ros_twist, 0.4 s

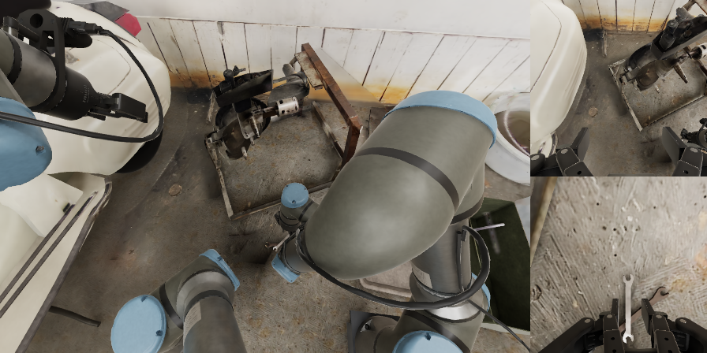R 324 -17 47, -8 0 -100, -65 -76 5, 31. L 372 340 617, 49 2 -87, 0 -100 -2, 88. Camera 73 0 939, 49 10 -87, 11 -99 -5

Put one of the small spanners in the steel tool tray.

right_twist: {linear: {x: -0.001, y: -0.001, z: -0.025}, angular: {x: 0.00, y: 0.00, z: 0.00}}
right_gripper: {position: 0.031}
left_twist: {linear: {x: 0.000, y: 0.000, z: 0.000}, angular: {x: 0.00, y: 0.00, z: 0.00}}
left_gripper: {position: 0.088}
